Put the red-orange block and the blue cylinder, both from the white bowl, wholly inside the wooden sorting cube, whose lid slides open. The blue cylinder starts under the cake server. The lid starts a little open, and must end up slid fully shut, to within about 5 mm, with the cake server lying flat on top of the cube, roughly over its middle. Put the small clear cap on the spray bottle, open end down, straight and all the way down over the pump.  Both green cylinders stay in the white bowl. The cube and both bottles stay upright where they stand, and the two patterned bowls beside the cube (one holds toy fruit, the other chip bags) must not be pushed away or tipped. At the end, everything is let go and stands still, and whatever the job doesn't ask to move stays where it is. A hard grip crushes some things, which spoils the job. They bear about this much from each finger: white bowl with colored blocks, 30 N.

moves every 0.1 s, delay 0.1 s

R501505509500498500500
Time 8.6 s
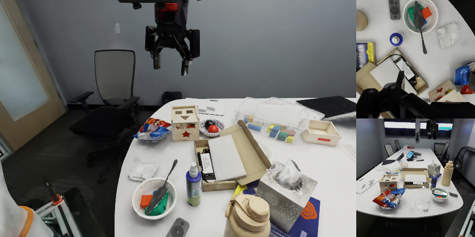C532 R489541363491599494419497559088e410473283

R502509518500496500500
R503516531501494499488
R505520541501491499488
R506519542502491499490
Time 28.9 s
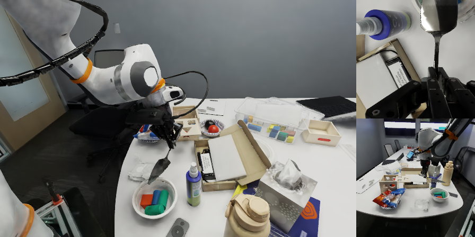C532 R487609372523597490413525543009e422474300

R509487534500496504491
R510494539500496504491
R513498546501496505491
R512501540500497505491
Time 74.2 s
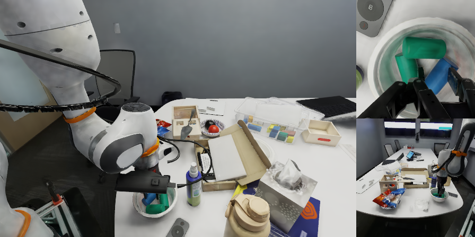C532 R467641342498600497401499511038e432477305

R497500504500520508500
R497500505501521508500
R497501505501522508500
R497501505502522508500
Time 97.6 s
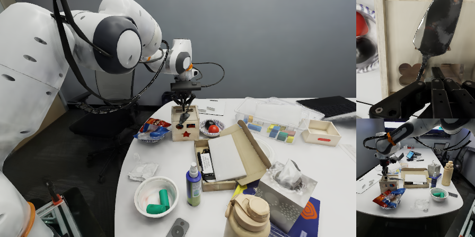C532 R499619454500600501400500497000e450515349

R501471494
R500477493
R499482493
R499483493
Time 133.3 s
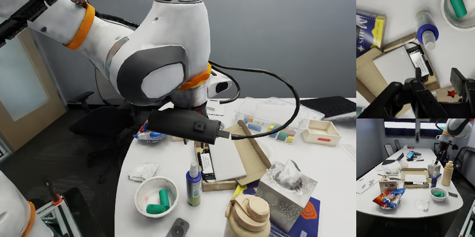C532 R504585346509597523407500537046e411476265

R499505502
R499504501
R500504501
R500502501
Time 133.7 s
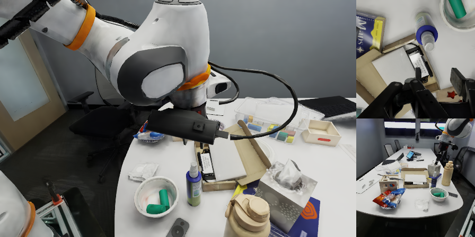C532 R504586346509597522407500538046e412476265

hold
hold
R501499502
R501499502
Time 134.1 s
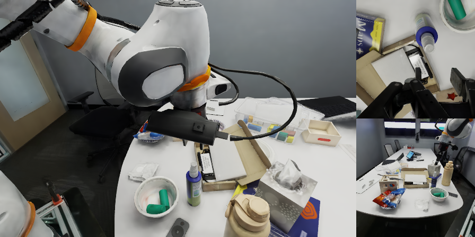C532 R504587346508597522407499538046e412476266

R501499502
R501499502
R501499502
R501499502
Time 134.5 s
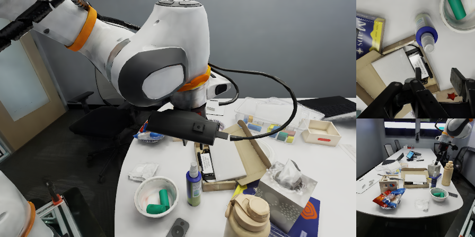C532 R504587346508597522407499538046e412476266

R501499502
hold
hold
hold
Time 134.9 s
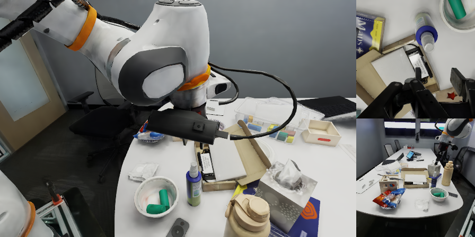C532 R504587346508597522407500537046e412476266

hold
hold
hold
hold
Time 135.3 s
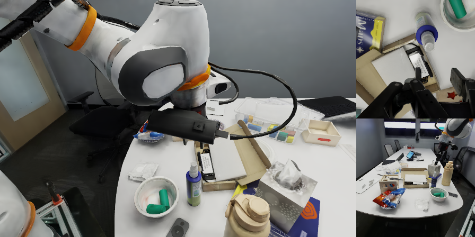C532 R504586346509597522407500537046e412476266

done
